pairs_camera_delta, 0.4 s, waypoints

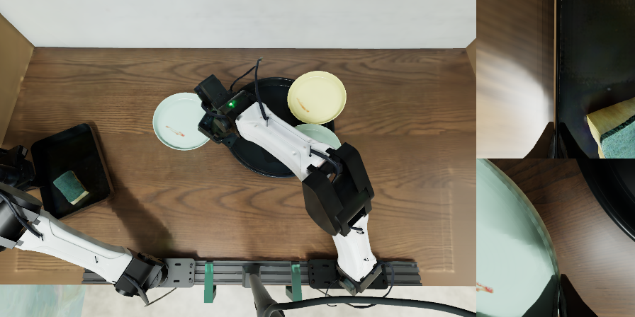R -74 -70 754, -34 14 93, 81 55 21, 3. L -579 74 763, 17 28 95, 89 -46 -3, 3. Camera 787, 0 -32 -95

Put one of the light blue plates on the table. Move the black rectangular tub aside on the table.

R: position x=-63 y=+40 z=-14 rotation rx=-1.1 ry=+1.9 rz=-3.6 grip=-3 | L: position x=+4 y=+3 z=+11 rotation rx=+1.8 ry=+1.3 rz=-1.2 grip=-3
